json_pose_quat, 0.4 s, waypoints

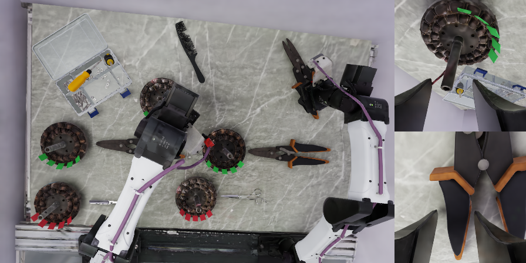R 527 -334 22, 27 19 -94, 54 -84 -1, 46. L 475 136 141, 16 -5 -99, -81 56 -16, 52. Camera 477 96 804, -10 -8 -99, 5 -100 8
{"right": {"position": [0.527, -0.334, 0.022], "rotation": [0.053, -0.946, -0.277, -0.158], "gripper": 0.046}, "left": {"position": [0.475, 0.136, 0.141], "rotation": [0.057, -0.465, 0.882, -0.059], "gripper": 0.052}}

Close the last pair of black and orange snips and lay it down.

{"right": {"position": [0.529, -0.335, 0.016], "rotation": [0.051, -0.945, -0.278, -0.165]}, "left": {"position": [0.331, 0.155, 0.170], "rotation": [0.077, -0.447, 0.886, -0.097]}}
